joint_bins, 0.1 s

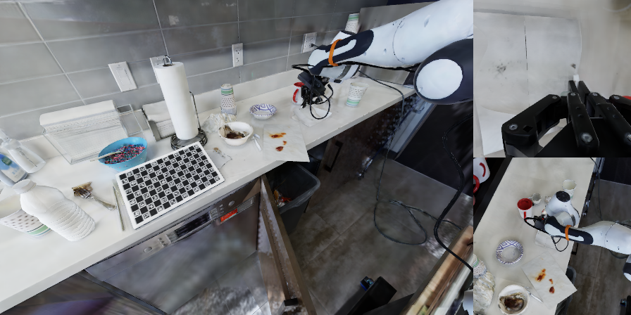R joints -14 58 -13 -57 27 132 53, 818 -285 51, 36 3 -93, 93 4 36, 9. Camera 243 468 451, 67 -37 -65, -52 -85 -5

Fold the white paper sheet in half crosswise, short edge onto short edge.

128 128 128 127 128 128 128 1
